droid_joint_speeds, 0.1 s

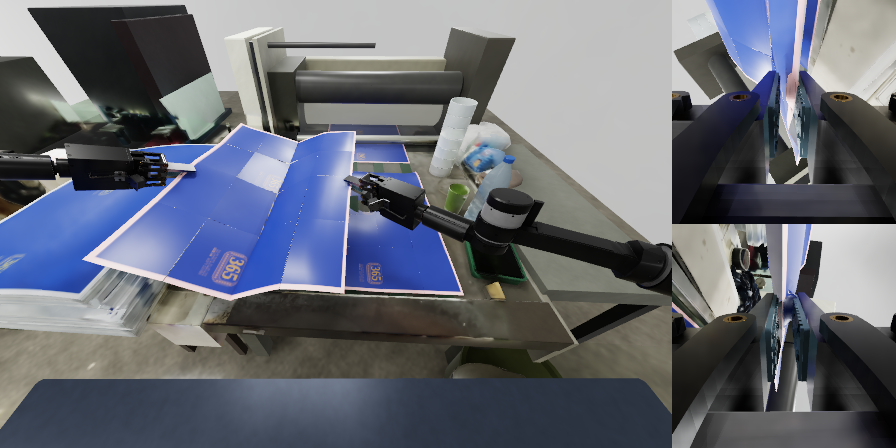R joints -10 35 -112 0 15 -13, 632 -38 291, 72 68 -12, 0 17 99, 9. L joints -5 0 -89 35 -55 -1, 639 396 325, 62 -66 -42, 4 56 -83, 9. Torso joints 297. Base. Camera 110 1 647, 71 0 -70, 0 -100 -1

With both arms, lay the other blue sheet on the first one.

[-0.02, -0.12, 0.06, 0.33, -0.18, -0.44, 1.00, 0.06, 0.07, -0.07, 0.00, 0.14, -0.03, 1.00, 0.000, 0.000, 0.000, 0.00]
